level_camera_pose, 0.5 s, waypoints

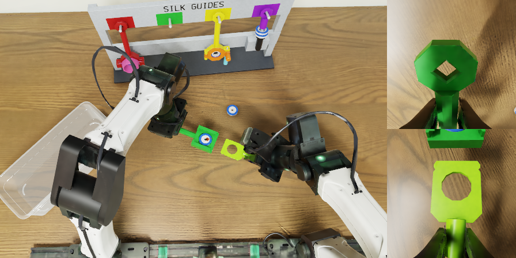R 147 806 200, -57 78 25, 39 0 92, 15. L -44 822 278, 19 98 -7, 38 0 93, 14. Camera 904, 0 95 32, 100 0 0
R537701300443578525539500592015 L489705319519598493538500593014

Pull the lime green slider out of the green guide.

R536700300441577525539499592000 L489705319520598493538499592000
